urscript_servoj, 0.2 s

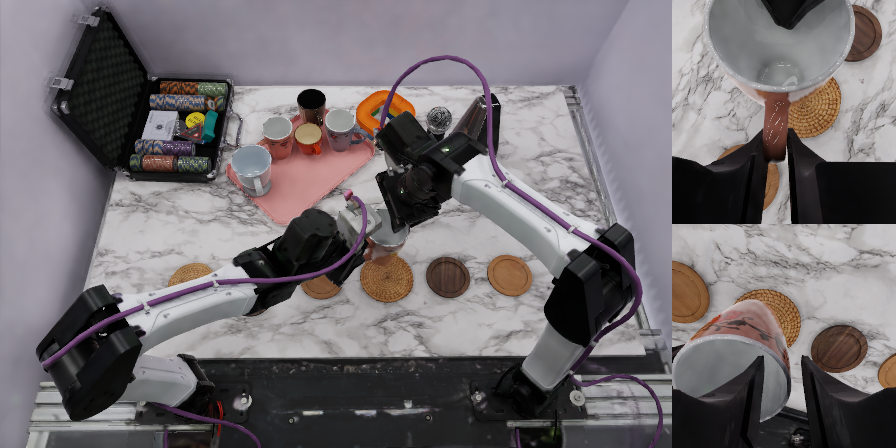R joints 37 99 90 -61 4 16, 290 -81 154, 31 16 -94, 36 -93 -4, 30. L joints -51 76 42 3 2 1, 237 3 124, 50 -70 -51, -81 -59 0, 15. Camera -165 47 947, 49 -1 -87, -1 -100 0
servoj([0.6509, 1.7205, 1.5767, -1.0648, 0.0647, 0.2803]) # right
rq_move(164) # right
servoj([-0.8936, 1.3183, 0.7249, 0.0606, 0.0403, 0.0202]) # left
rq_move(211) # left

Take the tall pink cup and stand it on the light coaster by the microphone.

servoj([0.6523, 1.7217, 1.5805, -1.0737, 0.0656, 0.2823]) # right
rq_move(255) # left
